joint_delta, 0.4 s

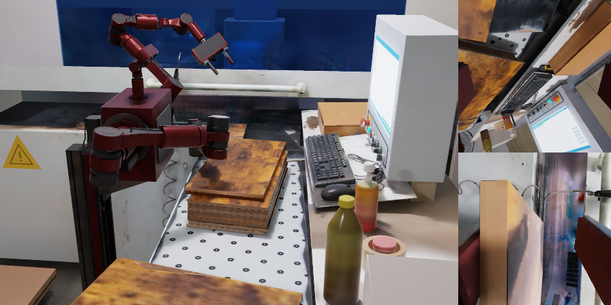R joints -10 127 -12 -74 -75 -8 71, 113 373 108, -41 88 -25, -6 25 97, 50. L joints -142 68 146 -121 13 -60 102, 252 547 396, 64 -26 -72, 71 54 44, 85. Camera 521 -1774 827, -10 93 -34, 99 10 0

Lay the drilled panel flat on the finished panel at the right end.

R571482524484549547606463 L500500500500500500500501
